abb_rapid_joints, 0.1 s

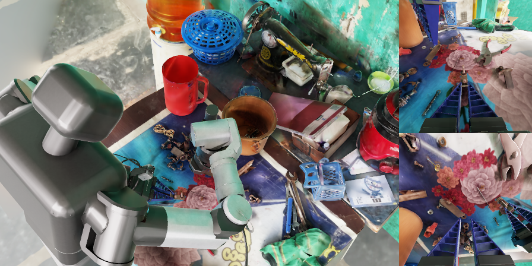R joints -60 -40 51 -93 -65 85 70, 385 -90 63, 2 8 -100, -98 21 0, 23. L joints -32 41 -90 -106 -59 37 -8, 267 -59 9, 56 -74 -38, -79 -61 0, 15. Camera -202 -676 1540, 38 40 -83, 72 -69 0
T_ROB_R: MoveAbsJ [-59.7,-40.3,51.4,-93.2,-64.9,85.1,69.9], vmax, fine, tool0;
T_ROB_R: g_MoveTo 23.1;
T_ROB_L: MoveAbsJ [-32.2,41.0,-90.5,-106.2,-59.2,36.9,-8.3], vmax, fine, tool0;
T_ROB_L: g_MoveTo 14.6;

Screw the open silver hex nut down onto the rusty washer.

T_ROB_R: MoveAbsJ [-58.5,-37.0,46.4,-86.6,-59.1,83.5,86.0], vmax, fine, tool0;
T_ROB_R: g_MoveTo 21.8;
T_ROB_L: g_MoveTo 0.0;
